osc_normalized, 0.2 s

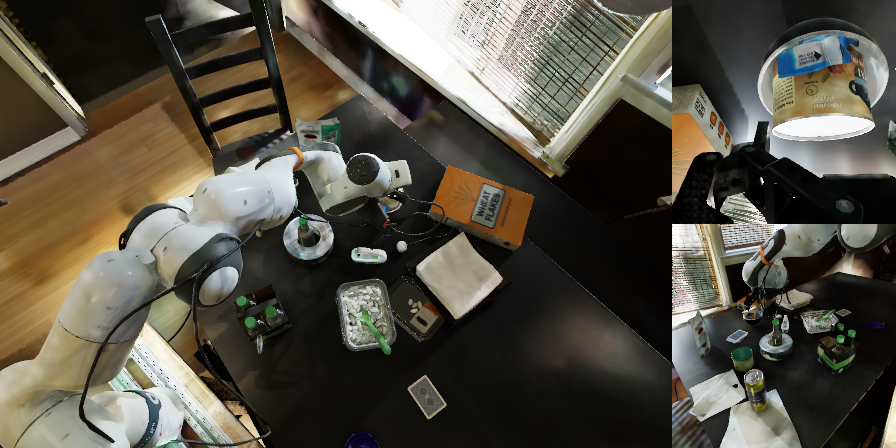R 850 -42 119, 47 5 -88, -10 99 0, 88. Camera 311 -319 1065, 33 30 -89, 65 -76 -1

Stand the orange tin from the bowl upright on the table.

[0.002, -0.002, 0.001, 0.000, 0.000, 0.000, -1.00]
